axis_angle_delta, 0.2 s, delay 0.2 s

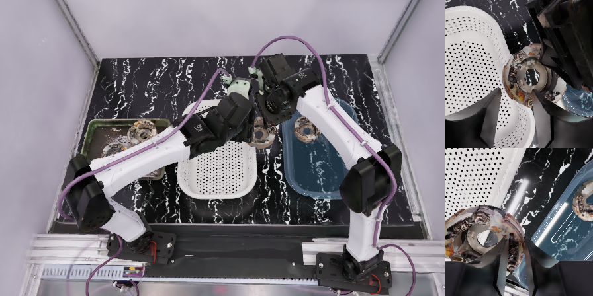R 351 -37 192, 32 27 -91, 57 -82 -4, 20. L 307 32 228, 74 -29 -61, -22 -96 20, 40. Camera -161 -2 973, 47 10 -88, 13 -99 -4

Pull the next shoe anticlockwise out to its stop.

right position: 0.2 -0.4 0.6; rotation: 0.34 -0.23 -0.91 3.3; gripper: 0.0
left position: 0.9 0.4 0.1; rotation: -0.47 0.35 0.81 6.2; gripper: 4.1
